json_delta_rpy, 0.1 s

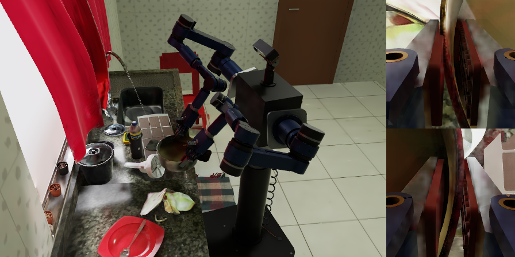R 375 -96 377, 50 -5 -86, -11 -99 0, 8. L 396 95 377, 64 -7 -76, -10 -99 1, 7. Base. Camera 702 1221 1360, -25 -79 -56, -95 30 0

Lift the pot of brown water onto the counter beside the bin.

{"right": {"grip": 0.00}, "left": {"grip": 0.00}, "base": {"forward": 1.1, "left": 4.9, "turn_left": 0.2}}
